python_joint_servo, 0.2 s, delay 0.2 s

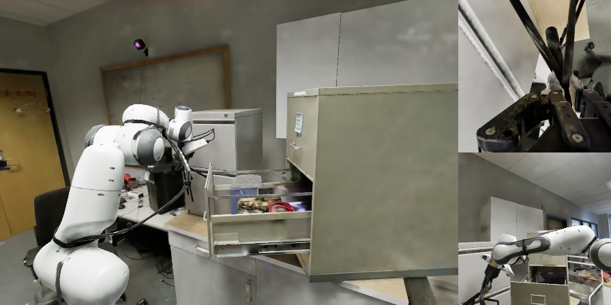R joints 7 23 19 -82 5 127 -55, 698 325 408, 28 34 -90, -94 28 -19, 17. Camera -180 -550 739, 82 53 -22, 54 -84 -4
arm.servo_j([0.118, 0.395, 0.329, -1.434, 0.091, 2.210, -0.956])
arm.gripper.move(0.017)

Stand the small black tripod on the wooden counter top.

arm.servo_j([0.138, 0.494, 0.328, -1.425, 0.086, 2.282, -0.979])
arm.gripper.move(0.000)
